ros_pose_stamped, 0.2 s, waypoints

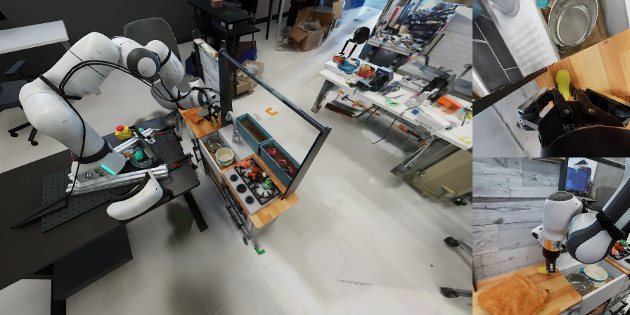R 642 213 134, 22 -12 -97, -90 36 -25, 31. Camera 311 -704 995, 29 52 -81, 87 -49 -1
pose: {position: {x: 0.6421, y: 0.2132, z: 0.1340}, orientation: {x: -0.554, y: 0.823, z: -0.113, w: 0.056}}
gripper: {position: 0.0307}

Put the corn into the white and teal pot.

pose: {position: {x: 0.6006, y: 0.1776, z: 0.1814}, orientation: {x: -0.480, y: 0.869, z: -0.112, w: 0.053}}
gripper: {position: 0.0000}
